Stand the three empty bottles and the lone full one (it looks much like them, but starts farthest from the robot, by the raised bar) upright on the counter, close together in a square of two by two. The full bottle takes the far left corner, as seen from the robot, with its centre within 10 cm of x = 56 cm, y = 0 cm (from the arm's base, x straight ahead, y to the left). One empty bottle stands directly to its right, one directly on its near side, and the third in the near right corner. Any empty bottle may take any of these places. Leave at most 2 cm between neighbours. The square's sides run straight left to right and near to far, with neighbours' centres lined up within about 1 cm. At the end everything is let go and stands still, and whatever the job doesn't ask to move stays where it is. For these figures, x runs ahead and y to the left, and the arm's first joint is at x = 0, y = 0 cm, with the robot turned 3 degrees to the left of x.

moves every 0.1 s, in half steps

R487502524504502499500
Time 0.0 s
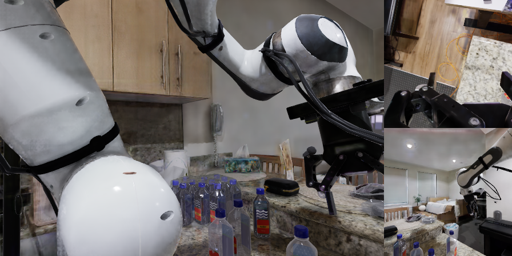C500 R565539333500594465426523563088e459443309

R474502548506504499500
R452506591512508498494
R432506622514510498494
R418506642516512496491
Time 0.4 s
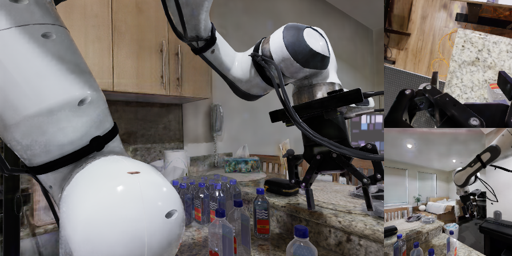C500 R559540346499595470427519566081e459443309

R411506647518514496500
R408506645520516495491
R412508645522516495495
R414512645522516495491
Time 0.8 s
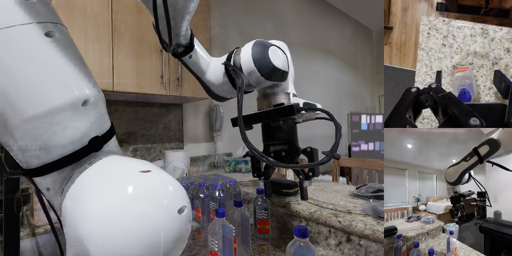C500 R546542369498598479432514572072e458443309

R416514644522518495500
R416518644522518495492
R419520646520518495500
R421526646518516498493
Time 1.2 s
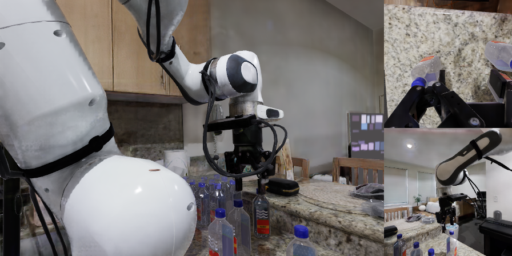C500 R533544391499599490437507577064e458443310

R423530645518514498500
R434530628516514500495
R446526610514512500500
R469514573508510501500
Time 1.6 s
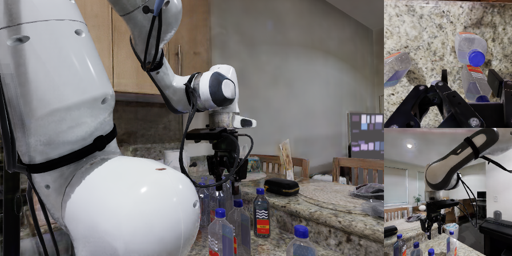C500 R523548408501600497440503580058e461442314

R488504544504508501500
R497498525502506502500
R500496516502506502500
R500496514502504502500
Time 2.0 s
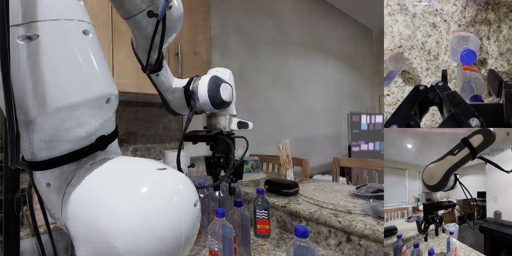C500 R521549412500600498442502581058e462442316

R500496512
R499496510
R499498508
R501500504
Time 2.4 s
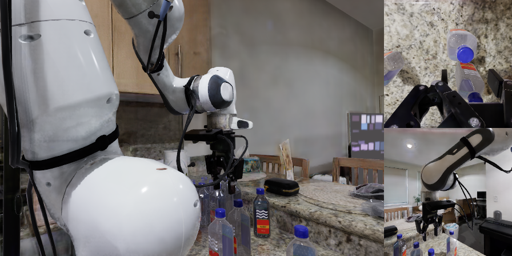C500 R521549413500600499443501582058e463442316

hold
hold
hold
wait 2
R490526497
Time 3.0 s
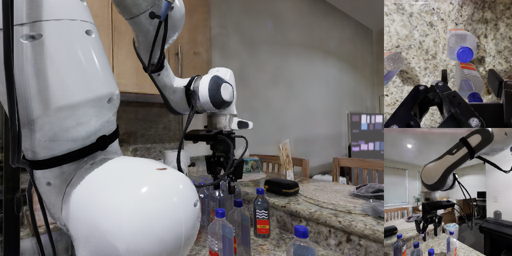C500 R521549413500600499443501582058e463442316

R479552497
R479574495
R481584492
R489574491
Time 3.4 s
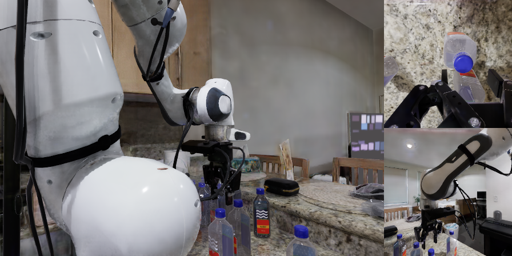C500 R519558414500600499443500582058e465441319

R493562493
R497540492500500500486
R497524492500500500486
R499512492500500498460
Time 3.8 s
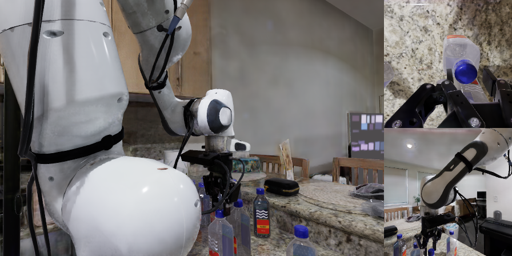C500 R519564414499600499443500582045e468441322

R499504492502500498460
R499502492502500498460
R499500490500500498466
R497492490500500498470
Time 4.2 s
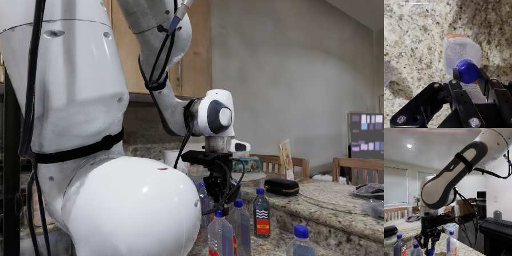C500 R519564414499600499443500582030e468441322

R497482490500500498470
R497460490500500498470
R497438490
R496444488
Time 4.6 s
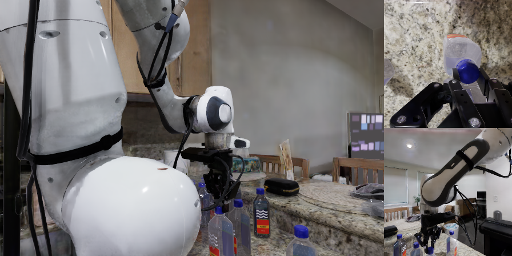C500 R519562414500600500443500582030e467441321

R496456488
R496474486
R494486487
R494490487
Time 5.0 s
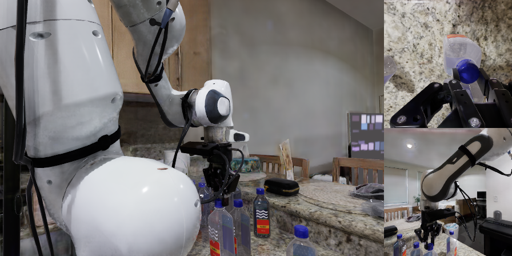C500 R519557414501600500443500582030e464441318

R494492487
R497490490
R499492494
R500494498
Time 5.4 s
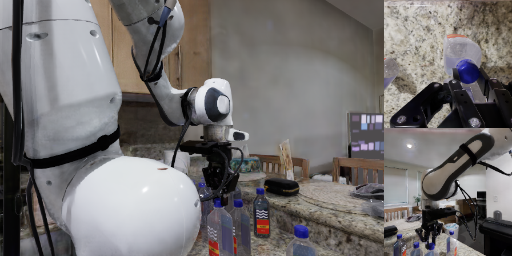C500 R518557413500600499443501582030e464442318

hold
hold
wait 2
R510502472
R521502445502500502490
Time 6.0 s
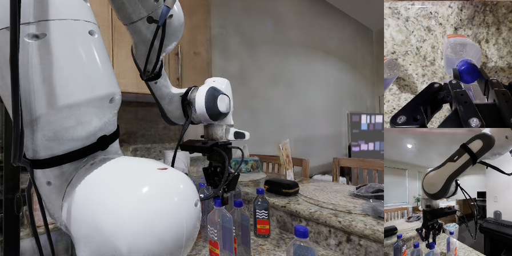C500 R519556412499600499444500583030e463442316

R536502404
R545502371504498501490
R553500352
R560498343506498499490
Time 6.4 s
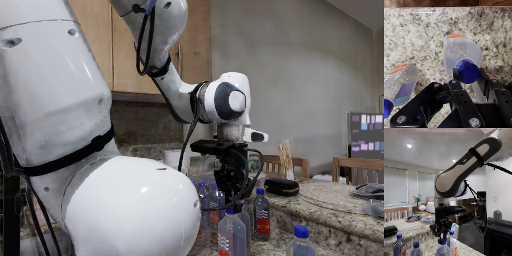C500 R526556396496600500444497583030e459443309

R566498344506498497490
R572500345501498494490
R579502350499496494490
R586504355499496494490
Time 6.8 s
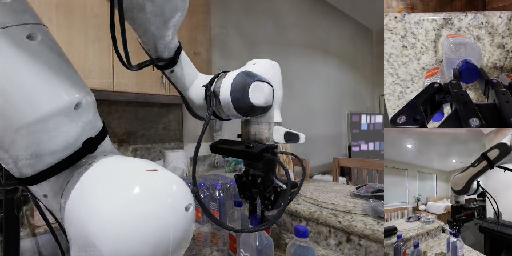C500 R537556374495600503444495583030e453445302

R602506371497496494490
R616506386497496494490
R634506430495496495490
R654506471495496495490
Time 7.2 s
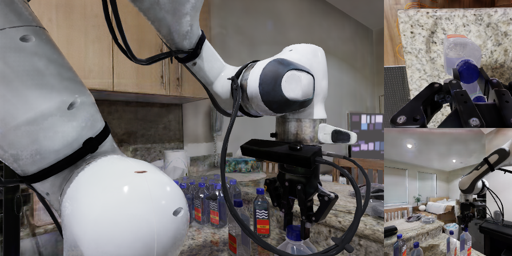C500 R551555359497600505444494583030e455445303

R651520516494496497490
R641536544492496497490
R607552548492496499490
R577560546494496499490
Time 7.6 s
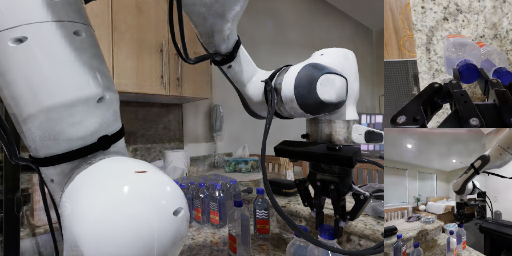C500 R568557363497600503444496583030e470441313

R549556532
R533546520
R522528511
R517514510
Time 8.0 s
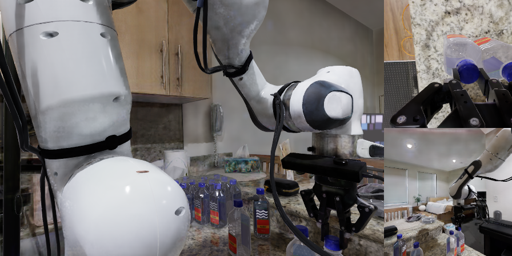C500 R571563365496600501444497583030e478441318

R515506508
R515504508
R513506508
R513506508
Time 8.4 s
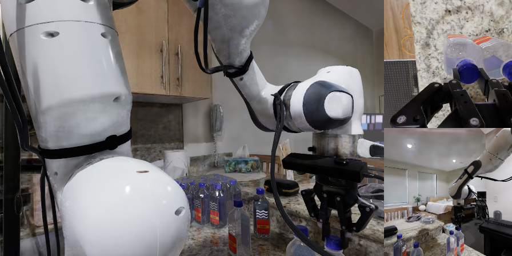C500 R572563366497600501444497583030e478441318

R511506507
R506508503
R504506501
hold
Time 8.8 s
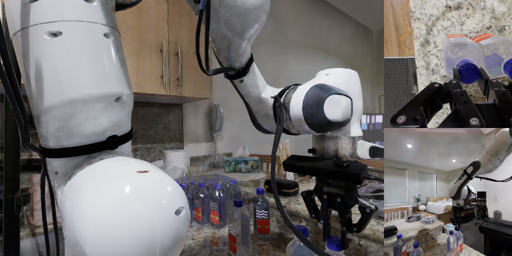C500 R573564367498600502443497582030e479441319

hold
R501498496
R501498496
hold
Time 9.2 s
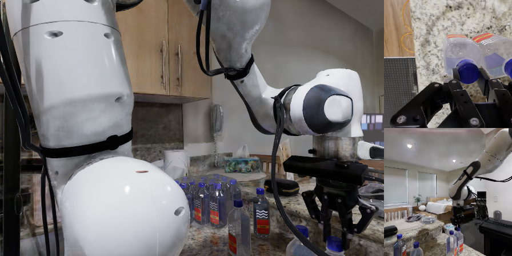C500 R573564366498600502443498582030e479441319

hold
hold
hold
hold
R498498500500500502528
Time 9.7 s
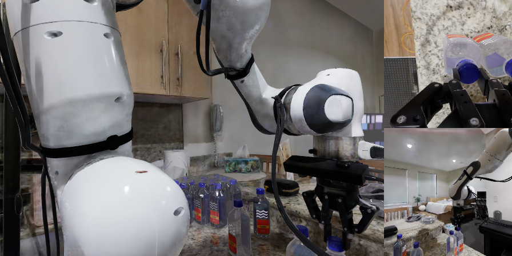C500 R573564366498600502443498582030e479441319

R498498500500500502528
R498496500500500500528
R498496498500500500520
R496468499500500500510
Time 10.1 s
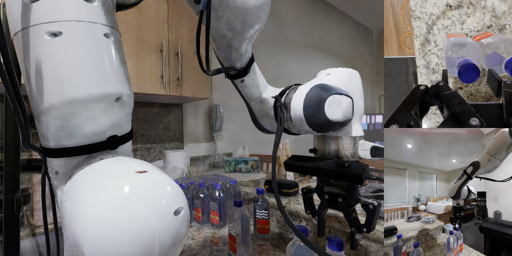C500 R573564366498600502443497582057e479441319

R496438499
R471418538
R448408576
R419434618496502501500
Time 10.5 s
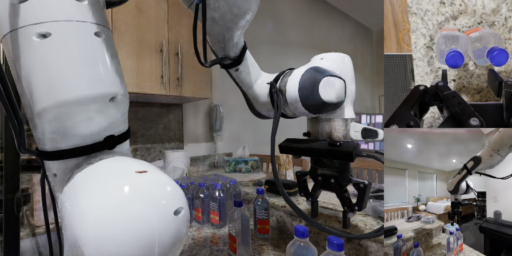C500 R571554373499600503441497581058e475441318

R402464644
R394492657496506501500
R396506657494506503500
R402510656494506503500
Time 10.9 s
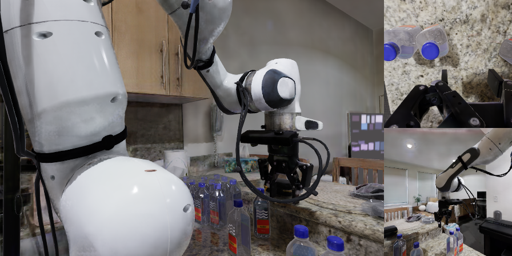C500 R555550397500600502441499581058e473441320

R410512659496506503500
R414514661496506503500
R417516662496506501500
R430514642496508501500
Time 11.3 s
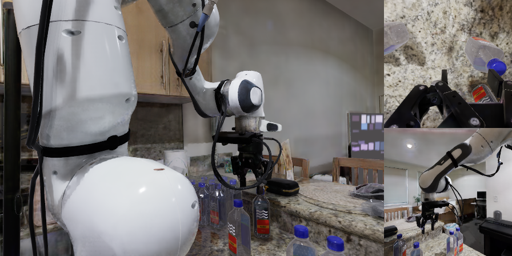C500 R541551421500600501441499580058e476441327

R442514623496508501500
R470512577496506501500
R493508539496506499500
R506506513496506497500
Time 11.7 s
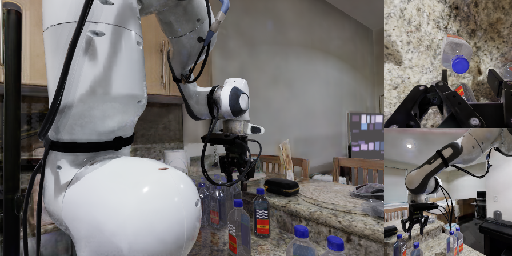C500 R534553433498600502441498581058e480443334

R508502501496506497500
R506500497496506497500
R505500495496504497500
R503502496496504497500
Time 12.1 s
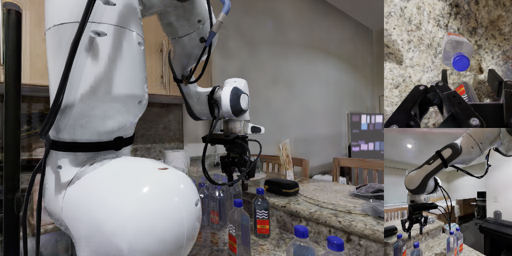C500 R535553434499600501442499582058e481443335

hold
hold
hold
hold
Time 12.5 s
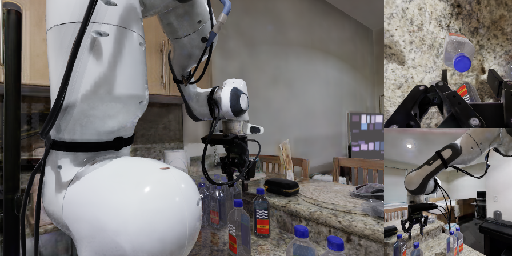C500 R535553433500600500443500582058e481443335

hold
hold
R502528500
R502558500
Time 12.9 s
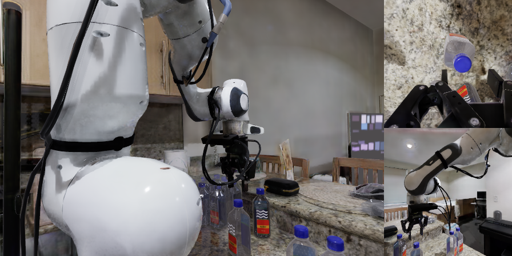C500 R535554433500600499443501582058e482443336

R502574502
R503578504
R503558504502500500486
R502534502504500497486
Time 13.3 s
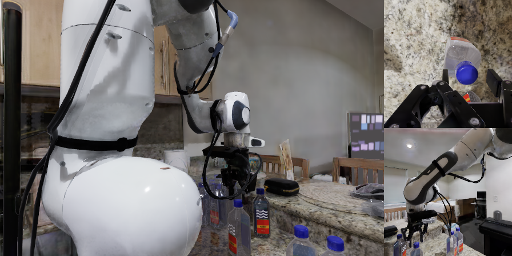C500 R535564433498600497443501582051e485444340

R502514502506500497460
R502502502506500497460
R500498500506500497460
R500498500506500497466
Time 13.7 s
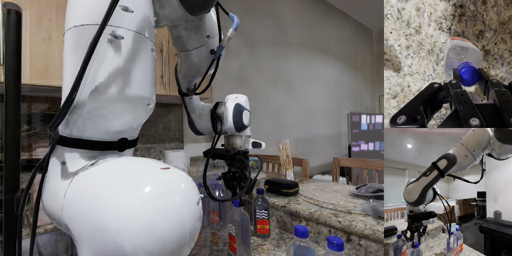C500 R536565433498600497443501582031e486445340

R500488500506500497469
R500480498504500497469
R497458494502500498469
R497438494
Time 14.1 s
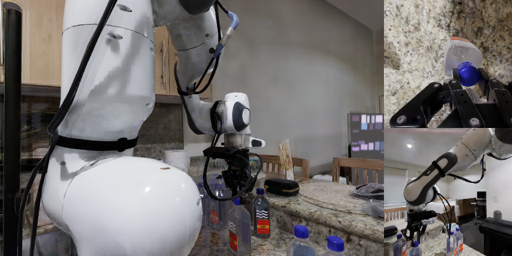C500 R536563434500600499443501582031e485444339

R495444493
R495458493
R493476493
R493490493
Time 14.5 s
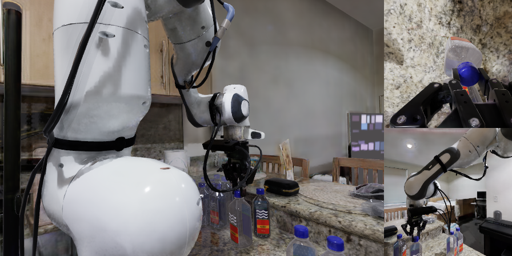C500 R537557434501600500443501582031e483443337

R493494493
R493494495
R494494497
R494494499
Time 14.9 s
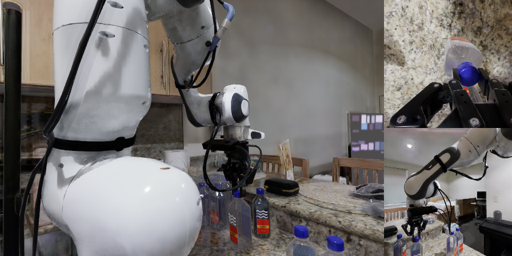C500 R536557433501600499443501582031e483443337

R496494501
R496496501
R496498503
hold
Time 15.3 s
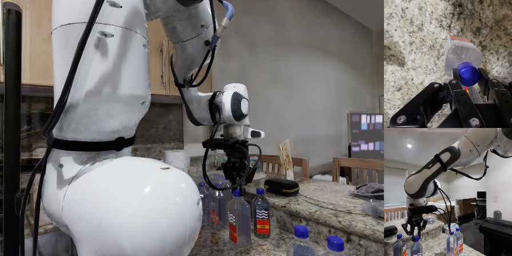C500 R536556433500600499444501583031e483443336

hold
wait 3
R526500484
R554500469
R594500445
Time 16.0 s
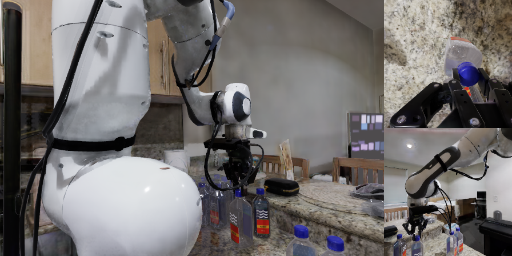C500 R539556431500600499443501582031e483443336

R625500425
R637500411
R639502407
R630502402
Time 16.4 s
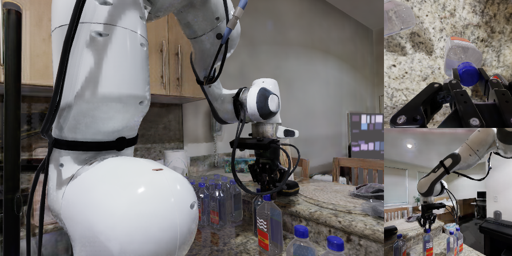C500 R559556418500600499443501582031e486443334

R624504401
R615506396
R611508390
R597508378
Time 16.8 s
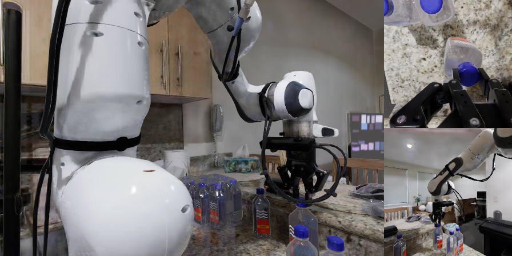C500 R576556401500600499443501582031e489443332

R586508370
R561516371
R542524373
R520536405
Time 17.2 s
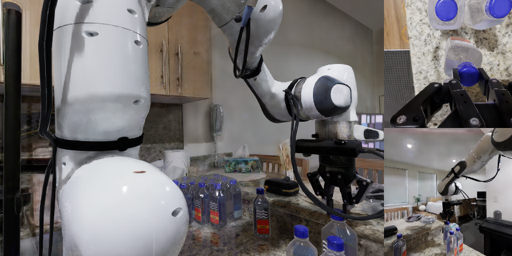C500 R586557382499600498443501582031e490443329

R507542432
R503540465
R502538486
R503528494
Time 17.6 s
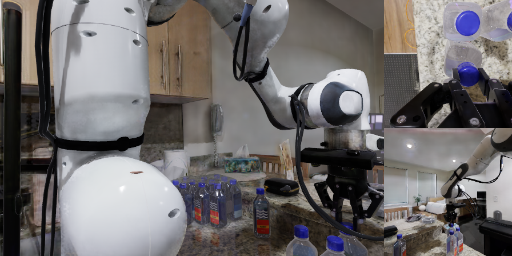C500 R585562376498600498443500582031e491443328

R507520495
R510514497
R510512497
R510512497
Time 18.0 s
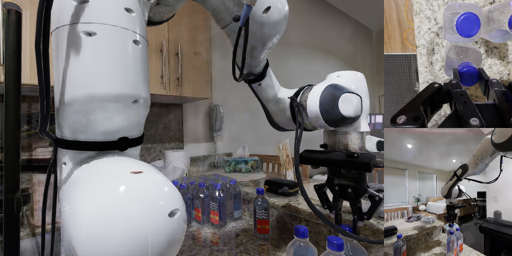C500 R585563376498600498443500582031e491443328

R510512497
R507510495
R507508495
R505504495
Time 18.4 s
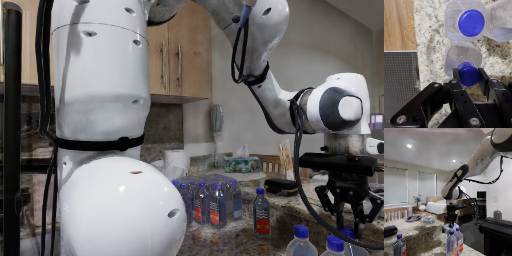C500 R586564375500600499443501582031e491443328

R504502497
hold
hold
hold
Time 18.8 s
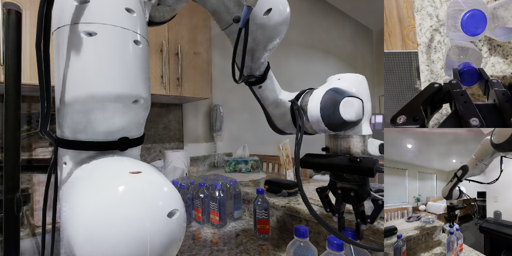C500 R587564375500600499443501582031e491443328

R500498502500500500527
R500498502500500500527
R500498502500500500527
R500496502500500500520
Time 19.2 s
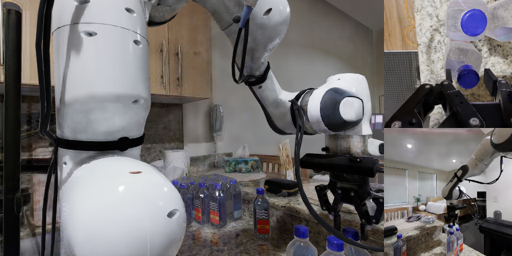C500 R587564375500600499443501582053e491443328

R500470502500500500510
R500446502
R491420536
R476402566
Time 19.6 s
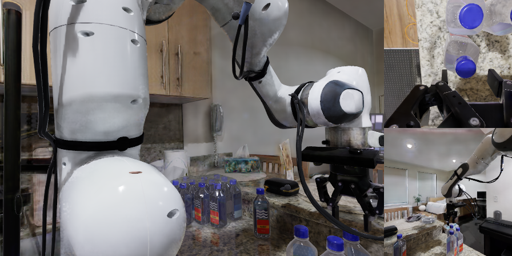C500 R588558377501600500443501582058e490443328

R462422610
R455452643
R451482660497504504500
R453502664497504504500
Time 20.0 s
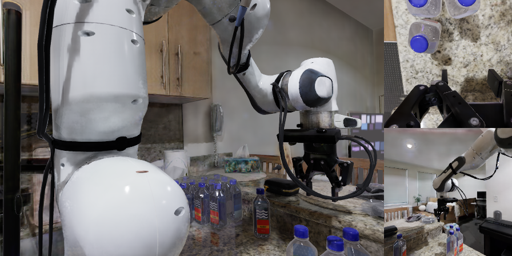C500 R581550398502600501441500581058e488443331

R461510665497506506500
R467512664495506507500
R472510665495506505500
R472510667495506505500
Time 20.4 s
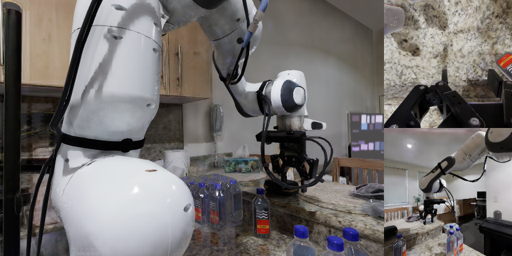C500 R575551423501600502441499580058e494446340

R472508667492506503500
R474508665492506503500
R477508662492506501500
R479510662492506499500
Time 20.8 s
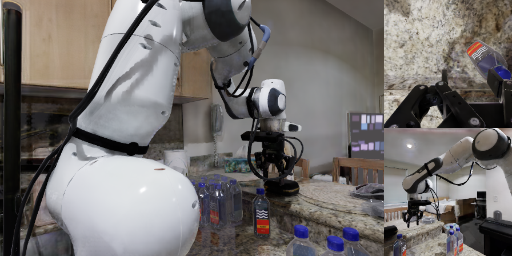C500 R568552448499600503441497580058e501453352

R484510639490506499500
R490508618490506499500
R500506575492506499500
R509502537492506499500
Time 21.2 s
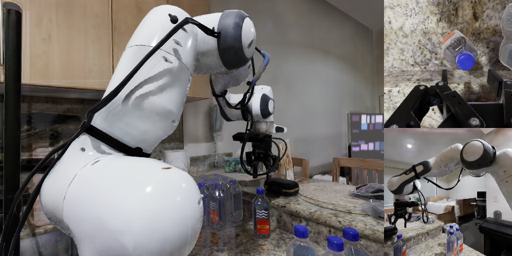C500 R565553465498600503441497580058e505460362

R511500511492506497500
R508496499492506497500
R505496495492506497500
R503496494492506497500
